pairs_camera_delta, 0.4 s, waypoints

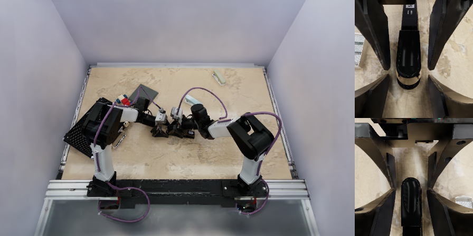R -29 54 999, -91 6 42, 17 -86 48, 47. L -50 64 1030, 91 33 26, -17 85 -49, 61. Camera 957, 0 -47 -88

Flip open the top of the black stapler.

R: position x=-1 y=-2 z=-1 rotation rx=+0.5 ry=-0.3 rz=+0.2 grip=+1
